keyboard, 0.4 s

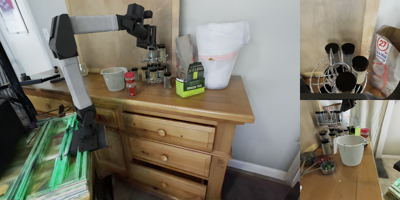R -6 121 867, 44 38 81, 88 0 -48, 54. Camera 355, -4 46 89, 100 8 0

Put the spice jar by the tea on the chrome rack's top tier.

> d40 f58 s36 i1 e4 l2 z19
